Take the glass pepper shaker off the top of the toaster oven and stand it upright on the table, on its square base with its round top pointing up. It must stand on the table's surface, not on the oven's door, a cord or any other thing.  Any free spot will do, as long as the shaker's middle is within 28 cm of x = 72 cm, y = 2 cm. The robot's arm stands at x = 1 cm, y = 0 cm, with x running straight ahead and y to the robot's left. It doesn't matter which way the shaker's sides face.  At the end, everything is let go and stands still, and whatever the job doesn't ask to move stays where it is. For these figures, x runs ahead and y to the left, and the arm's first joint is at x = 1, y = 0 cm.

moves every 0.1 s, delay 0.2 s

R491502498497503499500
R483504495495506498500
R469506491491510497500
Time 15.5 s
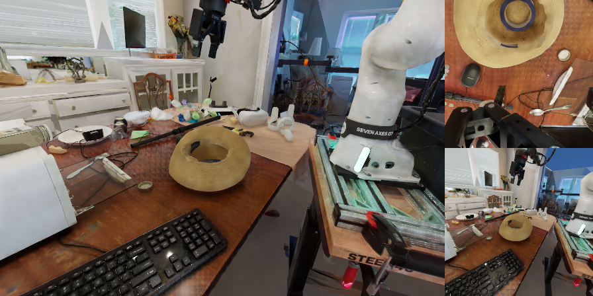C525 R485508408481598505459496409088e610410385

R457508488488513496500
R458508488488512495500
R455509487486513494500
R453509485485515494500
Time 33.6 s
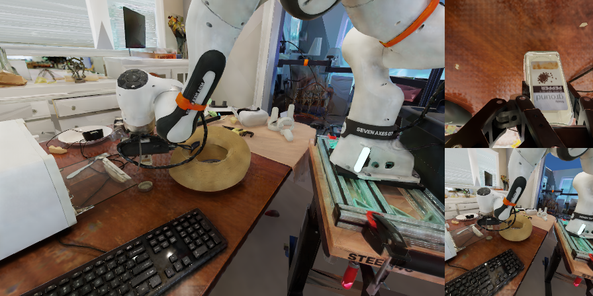C525 R430591420481583552405498468041e531466364

R500505499
R499508499
R499510499
R498512499
R498514500
R497515500
R496516501
R495517501
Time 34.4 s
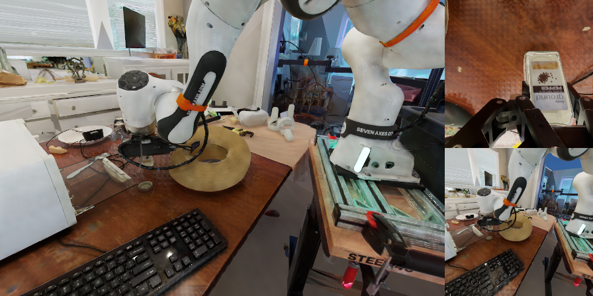C525 R431592420481583552405499468041e531466364

R494517500
R500500500500500500490
hold
hold
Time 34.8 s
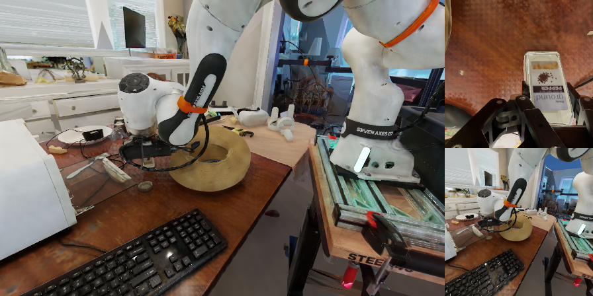C525 R432593420482583552405499468041e531467364

hold
R500499500500500500540
R500499499500500500540
R501496498500500500540
R501494496500500500540
R504482490500500500537
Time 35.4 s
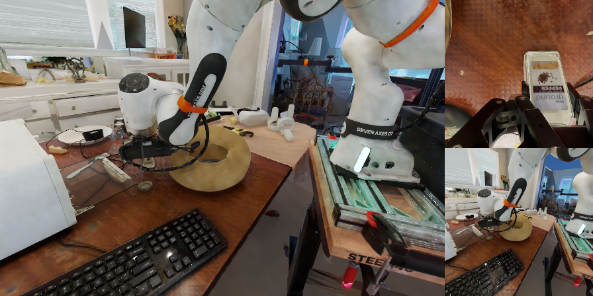C525 R432593420482583552405499468046e531466364

R507471484500500500527
R510457478500500499517
R512447474500500499508
R512444476
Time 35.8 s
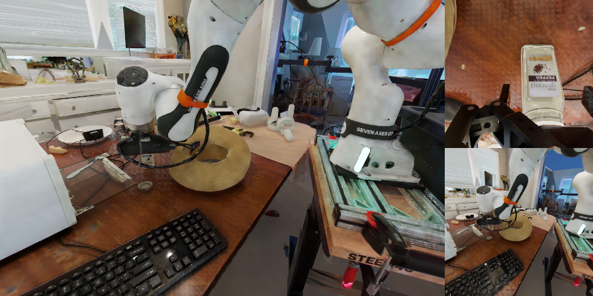C525 R432588417481583552405499468084e534462362

R512445481
R511463490
R508481497
R505495501
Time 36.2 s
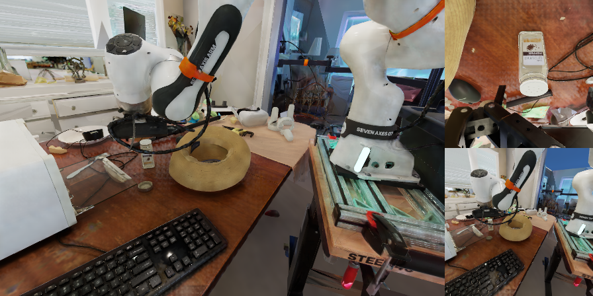C525 R434571410482583553405499469088e540451359

R502502503
R499503502
R497502501
R496501501
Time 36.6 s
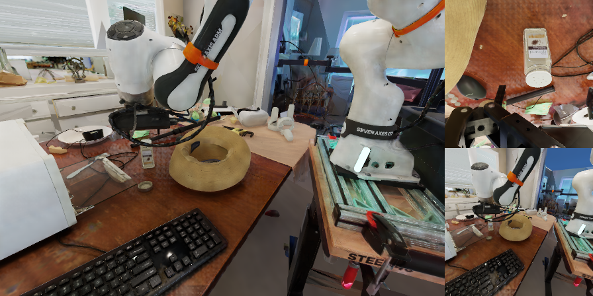C525 R436567410483584552405499470088e543447360

R496501500
R496501500
R496501500
R496501500
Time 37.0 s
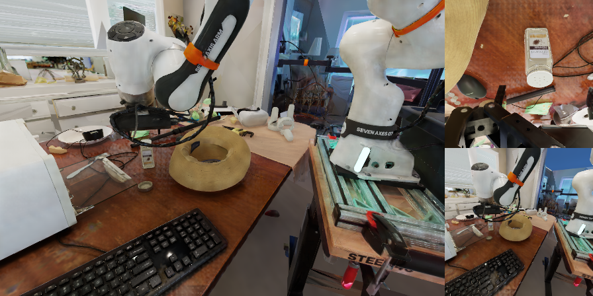C525 R437568410483583552405500469088e543447360

R496501500
R496501500
R497502501
R497502501
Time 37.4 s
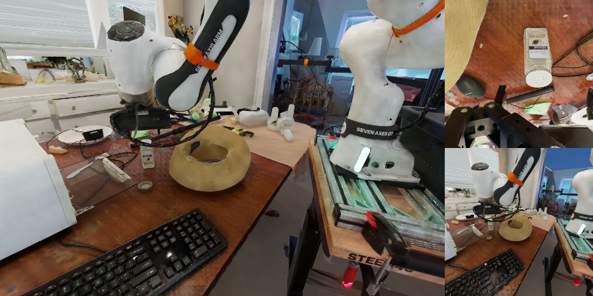C525 R436567410482583552405500468088e543447360

R497501501
R498501501
R498500501
hold
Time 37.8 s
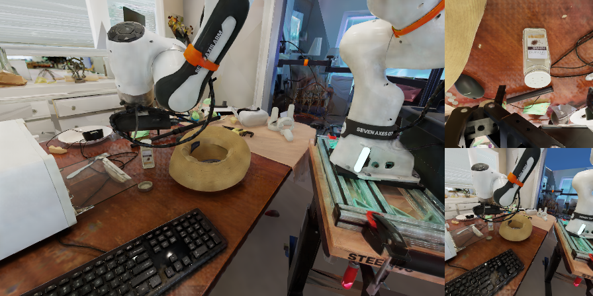C525 R436568409482583552405500468088e543447359

hold
hold
hold
hold
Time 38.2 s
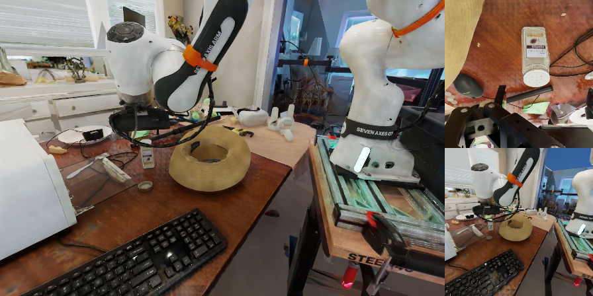C525 R435568410482583553405499468088e543448359

hold
hold
hold
hold
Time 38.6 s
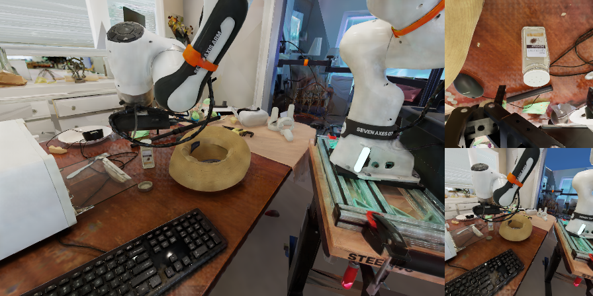C525 R435568410482583553405499468088e543448360

hold
hold
hold
hold
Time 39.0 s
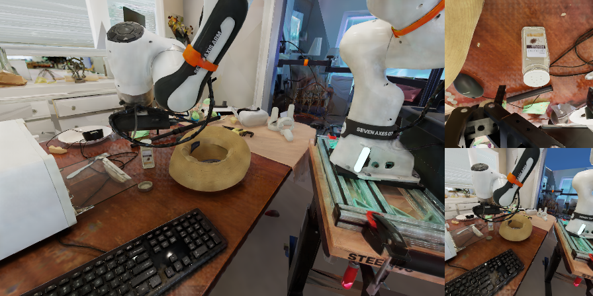C525 R435568410482583552405499468088e543448360

hold
hold
hold
hold
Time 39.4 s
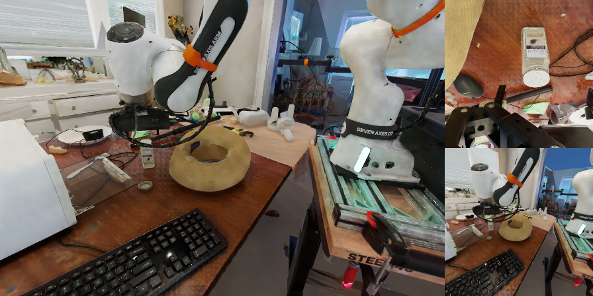C525 R435568410482583552405499468088e543448360

done
